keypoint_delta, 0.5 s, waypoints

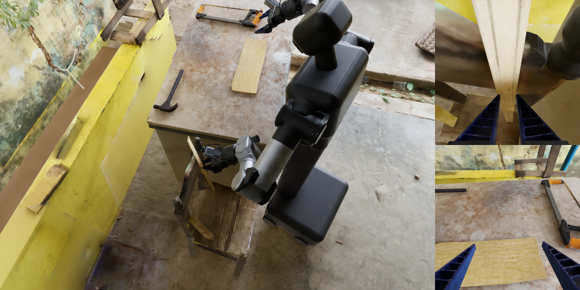R 168 1003 1234, -79 57 24, 28 -1 96, 103. L -114 1300 605, -79 62 5, 8 2 100, 27. Camera 1204, -3 88 48, 100 4 0

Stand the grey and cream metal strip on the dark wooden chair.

L494501499501500513499499486
